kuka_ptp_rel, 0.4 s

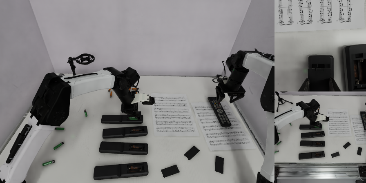R joints -4 127 112 -73 0 -6, 439 -427 94, 4 0 -100, -5 100 0, 62. L joints -41 138 120 -54 16 48, 379 11 59, 4 -38 -92, -100 2 -5, 30. Camera -176 7 670, 76 0 -65, 1 -100 2

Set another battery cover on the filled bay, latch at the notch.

R: GRIP(61.9)
L: PTP_REL {A1 0.34, A2 0.49, A3 -0.38, A4 -0.02, A5 -0.08, A6 -0.28}
L: GRIP(25.4)
